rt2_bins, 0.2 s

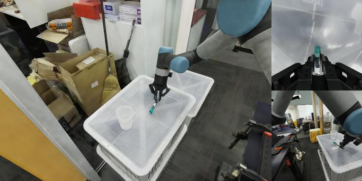R 644 -152 38, -6 34 -94, -99 -14 1, 14. Camera 363 410 702, 45 -57 -69, -82 -57 -6

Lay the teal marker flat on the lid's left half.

0 128 127 132 128 128 128 255
